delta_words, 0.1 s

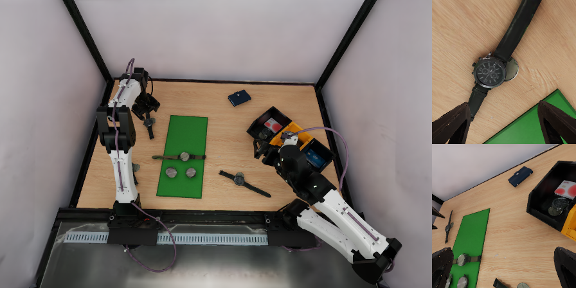R 209 744 427, -28 44 85, 87 49 4, 93. L -281 896 670, 3 99 12, 69 -11 72, 63. Camera 972, 3 87 50, 100 -3 0

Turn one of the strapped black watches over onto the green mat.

R right 0 L left 14 down 21 near 2 tipnear 8 ccw 3 tipleft 1 close 1
